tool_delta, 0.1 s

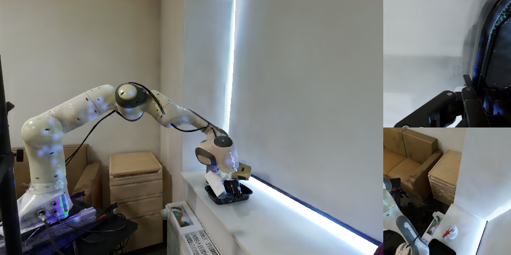R 218 447 841, 28 88 38, -32 -29 90, 11. Camera 522, 0 13 99, 100 -2 0

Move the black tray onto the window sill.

R494501509501497498489
